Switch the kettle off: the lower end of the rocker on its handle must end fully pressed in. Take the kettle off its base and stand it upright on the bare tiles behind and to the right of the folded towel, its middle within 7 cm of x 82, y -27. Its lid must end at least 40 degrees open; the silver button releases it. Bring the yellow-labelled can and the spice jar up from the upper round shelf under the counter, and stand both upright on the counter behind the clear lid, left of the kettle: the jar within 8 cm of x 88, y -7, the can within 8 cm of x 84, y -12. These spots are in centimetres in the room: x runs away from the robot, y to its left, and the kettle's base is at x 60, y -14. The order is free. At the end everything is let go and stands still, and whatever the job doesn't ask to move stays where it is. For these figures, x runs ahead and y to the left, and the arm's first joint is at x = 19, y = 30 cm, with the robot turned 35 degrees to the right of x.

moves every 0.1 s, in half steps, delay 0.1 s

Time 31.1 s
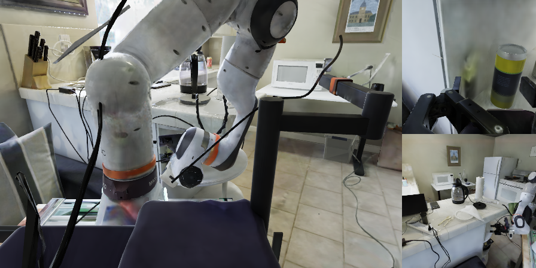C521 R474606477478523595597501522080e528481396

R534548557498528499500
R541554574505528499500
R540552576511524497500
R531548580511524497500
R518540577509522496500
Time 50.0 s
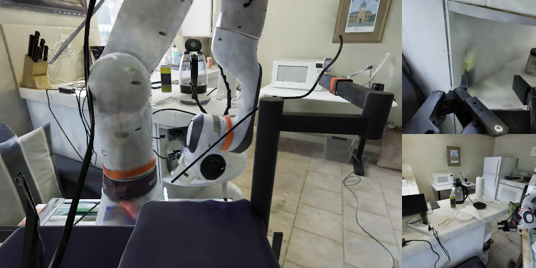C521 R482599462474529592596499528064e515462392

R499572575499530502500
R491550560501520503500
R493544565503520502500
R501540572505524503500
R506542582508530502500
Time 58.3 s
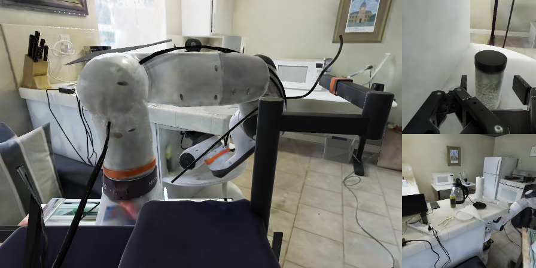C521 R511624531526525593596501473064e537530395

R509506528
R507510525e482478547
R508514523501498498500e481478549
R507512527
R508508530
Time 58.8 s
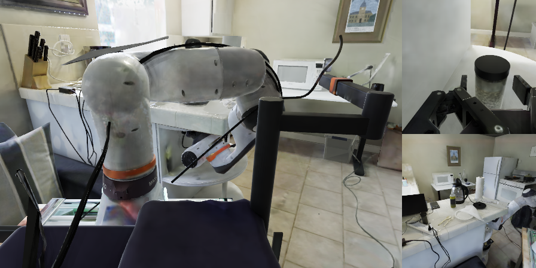C521 R513624534525525593596501473064e535527400

R506504526
R501502523
R498502520
R498500520
R498500520
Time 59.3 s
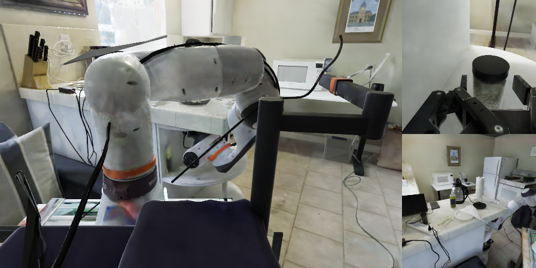C521 R514625535526524594596501473064e534526402

R497500517
R497498514501500498460
R497496510501500498460
R497494505501500498460
R496494502502500501460
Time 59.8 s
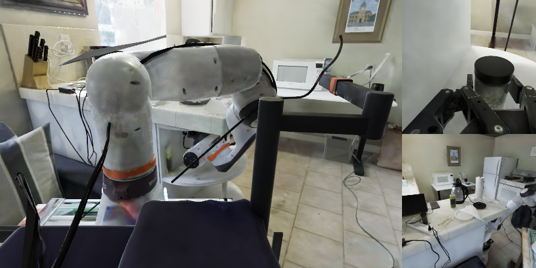C521 R513626538526524594596500474044e533526404

R498496499502500501460
R502496497500500500460
R502496497500500500460e500490500
R502496497
R502496497
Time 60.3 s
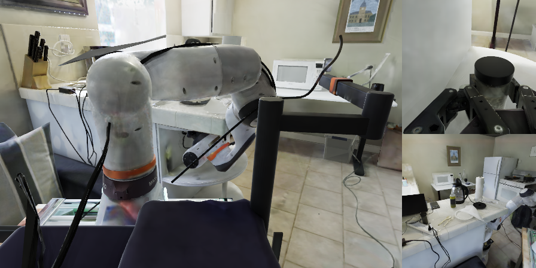C521 R513626538526524594596501473043e533526405

R500496496
R499496497
R499496497
R499496497
R498496496
R498496496
R498496496
R498496496
R498496496
R498496496
R494484483505500499490
R488472468508500498490
R500500500500500500490
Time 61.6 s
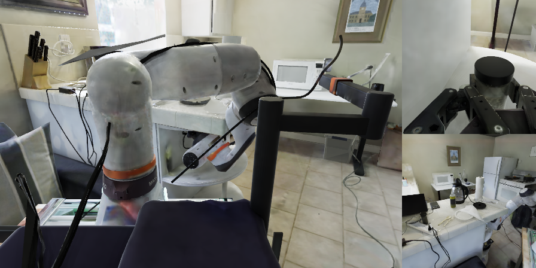C521 R513625537526523594596500473043e533525405

R500500500
R503504511
R503504511
R503504499e502512492
R501498473505496499490e519522455
R501482441511492497490e534536409
R498460414518490497490e547550361
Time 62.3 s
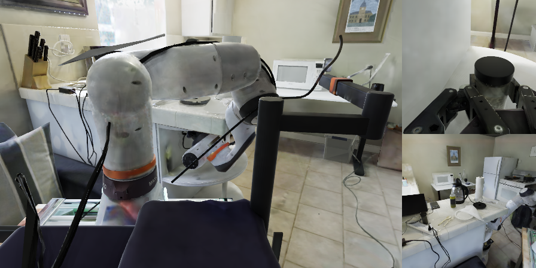C521 R513626536526524594596500473043e533524405

R500500500500500500490
R500500500
R505510512
R500510516
R500510516
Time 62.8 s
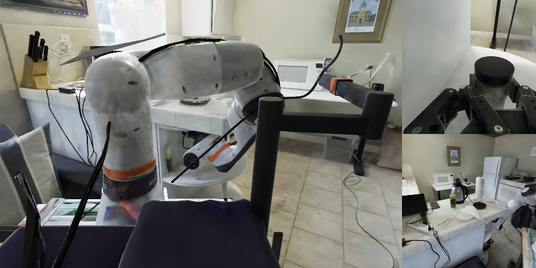C521 R513624534525524594597500474043e535523400

R498508503501502498490e506546473
R496504470504502498490e517546445
R492494426506504497490e530546407
R486480391512508495490e538548372
R488468376516510496490e538548356
R491468396516512496490e528550373
R495476437514510496490e515548409
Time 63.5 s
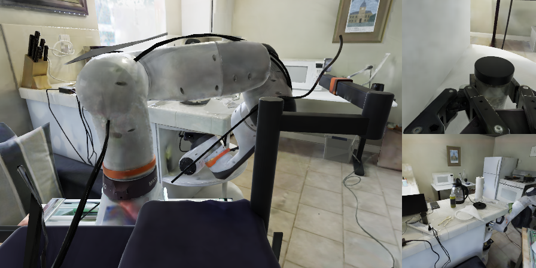C521 R510621517526521594596501474043e539523390

R498482480512508495490
R500488509510506494490
R500492521511504493490
R501494522510504494490
R503494523510504494490
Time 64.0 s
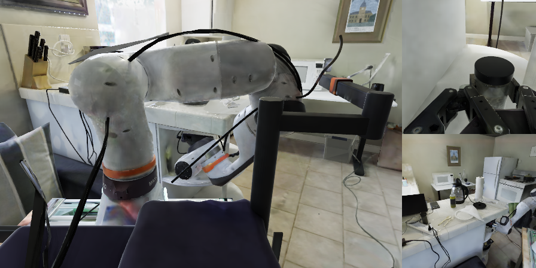C521 R510619512528520594596501472043e541524382

R500500521507504495490
R497508517504504500490
R491514511
R485516505501502505490
R484516500500502507490
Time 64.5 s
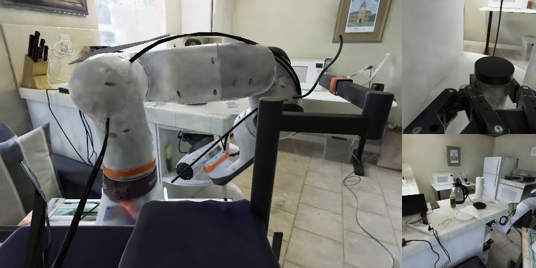C521 R511617514529515594596498471043e541526381

R485512498500502507490
R491506500
R496500500
hold
hold
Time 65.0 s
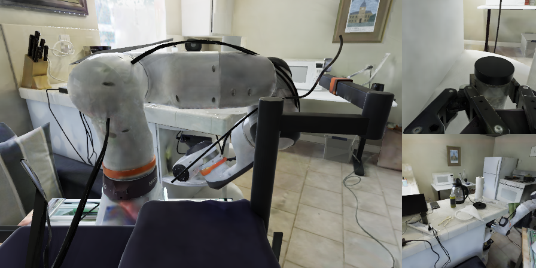C521 R510619514530516594595501469043e540531380

R489500496498494499490e501478510
R456504480497486498490e500456528
R415510456494474499490e497422554
R373514423490462497490e491378585
R355506394489452499490e477334613
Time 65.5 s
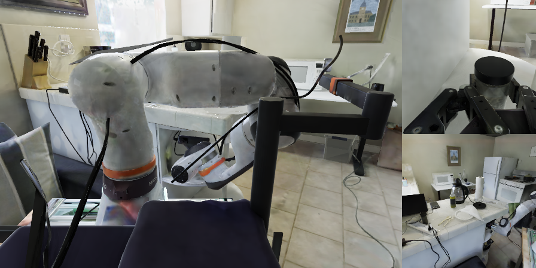C521 R501622511523518596597500476043e539526384

R366486373488450498490e454294633
R390462361488450500490e431266638
R422434363488456500490e405254630
R451412375491462500490e385258612
R473398395495470501490e376276588
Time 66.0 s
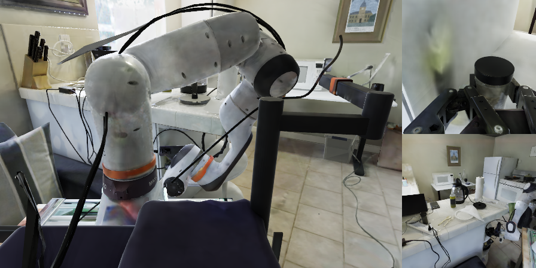C521 R478623488496526597600500504043e533503401

R487398419497478501490e381310563
R495412444499486502490e402354538
R503432467501492503490e429400519
R506452481
R510466490
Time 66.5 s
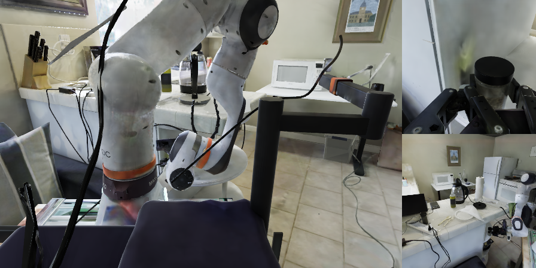C521 R474613478485528595599500515043e521481410

R511476493
R510480494
R509480496
R508482498
R505484499
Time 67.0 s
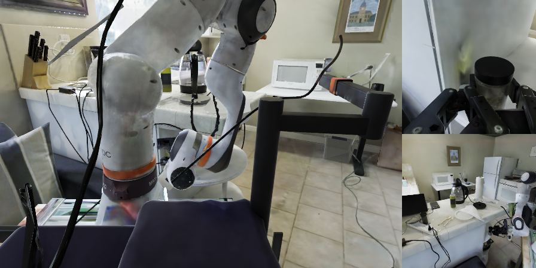C521 R475611477486527595599501514043e519479410

R503488499
R500494500
hold
R500504500
R501506498
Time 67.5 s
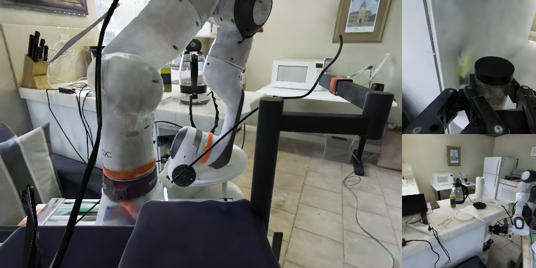C521 R476609477485526595599501515043e517476410

R503506499
R502506501
R502506501
R499506502
R499506502
R499506502
R501504503
R501504503
R501504503
R502502504
R502502504
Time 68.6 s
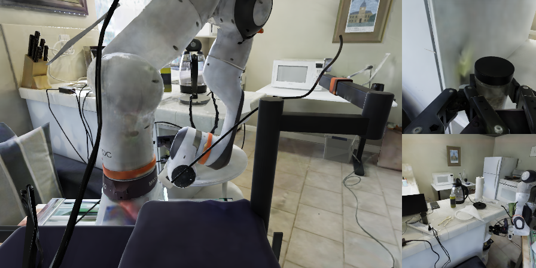C521 R475610477485527595599501515043e517476410

R503502502
R503500502
hold
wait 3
R488484477499490497490
R474468453498478499490
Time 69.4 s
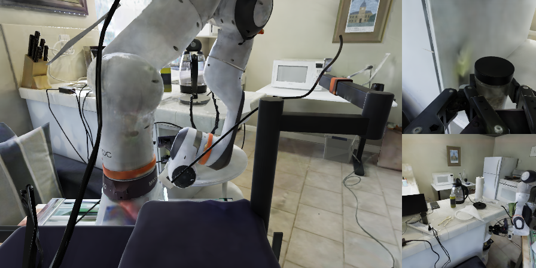C521 R476610477485527595599501515043e517475409

R462446430498464499490
R463430412495454497490
R466414409492448498490
R467404412490446497490
R464396422489444496490
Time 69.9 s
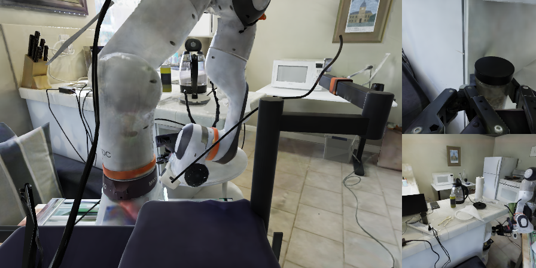C521 R468601466462525589592500540043e512467404

R458394428489444496490
R452390438489444496490
R448388445490444494490
R440378464490444494490
R434368478491444492490
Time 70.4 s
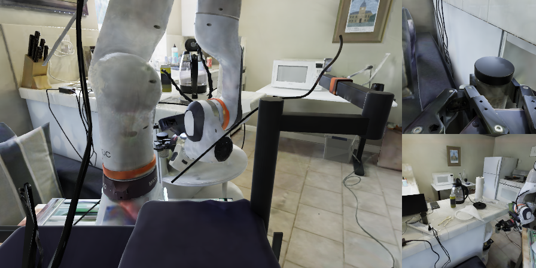C521 R461583457434525571573499568043e494449393

R430356502492452493490
R433352517491460492490
R440352533491472492490
R446356543490482490490
R454362557490490490490
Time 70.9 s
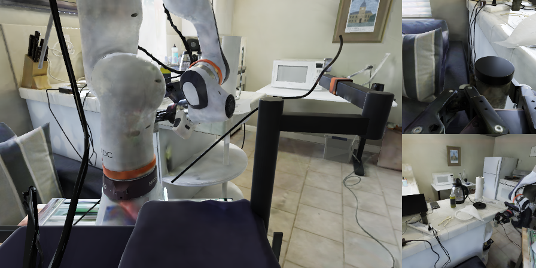C521 R450558464420526554555499583043e467438381

R459364571492498491490
R462370591492506493490
R465376602492510493490
R469400602494514494490
R476422599494514494490
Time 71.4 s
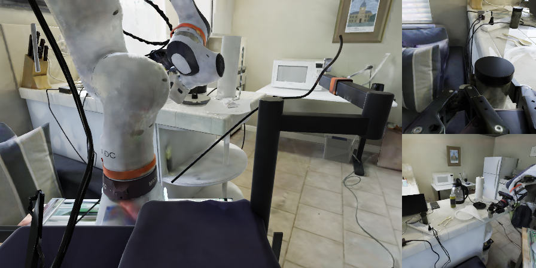C521 R443536479421531553556499583043e448437369

R478438596495516497490
R487458571494512499490
R487466575496514500490
R488470585495516501490
R484470601495518501490
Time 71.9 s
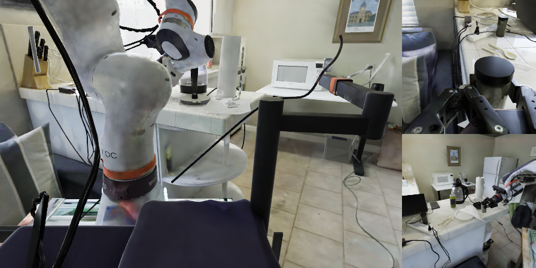C521 R441529492426533559562498579043e445437367

R483476582495514501490
R482480589496514502490
R484484597496516502490
R482486607497520505490
R483488590497516505490
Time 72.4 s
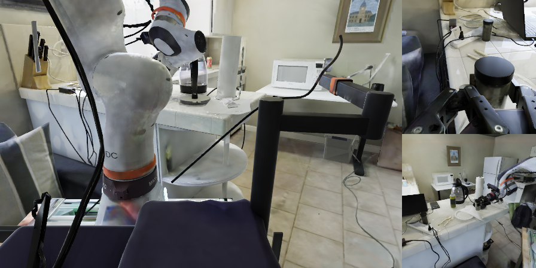C521 R438526507431534565568498573043e449437373

R482490591497516505490
R486492598496518502490
R483492610496520502490
R483492590499514502490
R481494593499514502490
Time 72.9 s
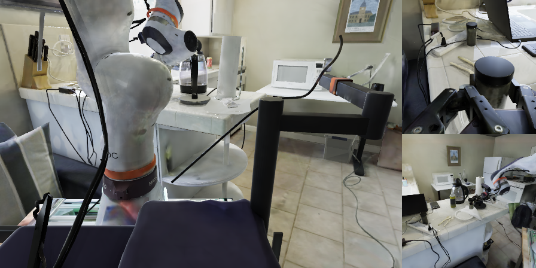C521 R435526521437534570574500567043e455437381

R485496599499518502490
R483496610500520500490
R482496591502516501490
R482498596502516501490
R485502599500518500490
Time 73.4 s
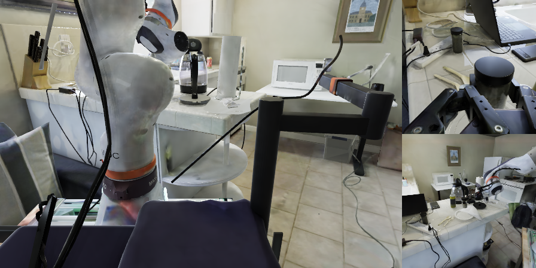C521 R432526535443533575580500560043e463440392

R483502610500520500490
R482502591499516502490
R480506595497516501490
R483510598498518499490
R481512609498520499490
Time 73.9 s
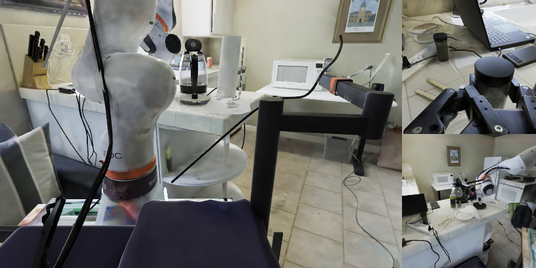C521 R430528549450533580585501553043e469445405

R485510591498516499490
R486526589498516499490
R489538588498516499490
R488544590498518496490
R488536574498514496490
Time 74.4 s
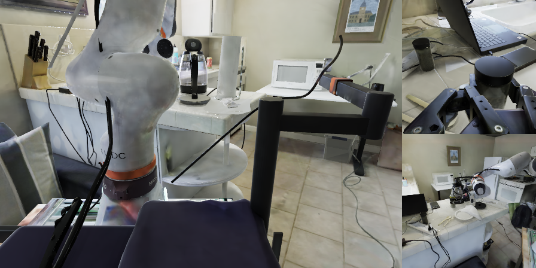C521 R427533562457533584589501545043e471453417

R489538556498510496490
R492536539498506496490
R495532529498506496490
R496526523498506496490
R495520520
